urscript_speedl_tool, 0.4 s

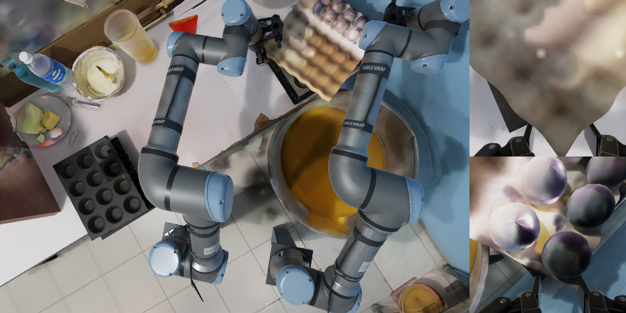R 415 1060 489, -22 95 22, 18 -18 97, 42. L 16 1076 453, 26 96 3, 13 0 -99, 59. Camera 1256, -8 99 8, 100 8 0

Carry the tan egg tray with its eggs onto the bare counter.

speedl(in_tool([0.001, 0.000, 0.000, 0.00, 0.00, 0.00]), a=5) # right
rq_move(133) # right
speedl(in_tool([0.000, 0.000, 0.001, 0.00, 0.00, 0.00]), a=5) # left
rq_move(81) # left
